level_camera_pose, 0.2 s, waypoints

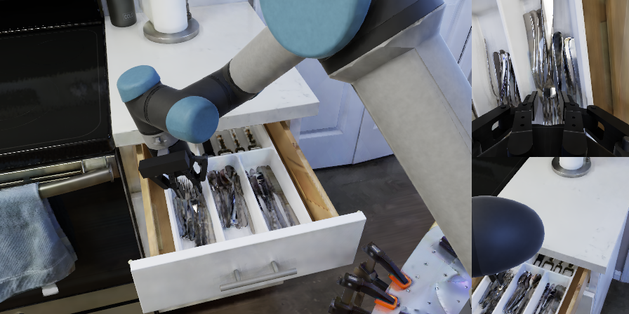R -103 682 662, 24 97 3, -97 24 -6, 29. Camera 584, 0 66 75, 100 0 0
R474670415524597503403524494029

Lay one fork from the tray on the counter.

R474672416524597502403524493029
